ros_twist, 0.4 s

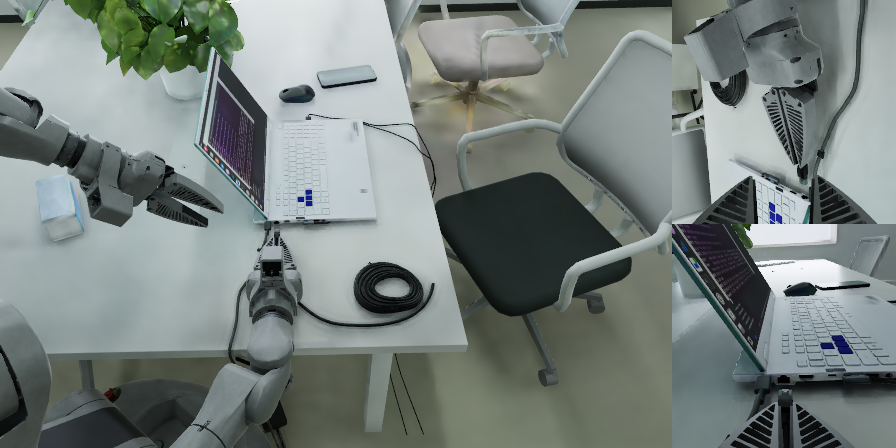R 519 -11 26, 71 64 -28, 66 -75 -4, 6. L 414 43 168, 55 -46 -70, -46 53 -71, 39. Camera 23 -557 869, 53 42 -73, 62 -79 0

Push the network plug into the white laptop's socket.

right_twist: {linear: {x: 0.014, y: 0.012, z: -0.004}, angular: {x: -0.03, y: -0.01, z: 0.01}}
right_gripper: {position: 0.000}
left_twist: {linear: {x: -0.001, y: 0.000, z: -0.001}, angular: {x: 0.00, y: 0.00, z: 0.01}}
left_gripper: {position: 0.040}
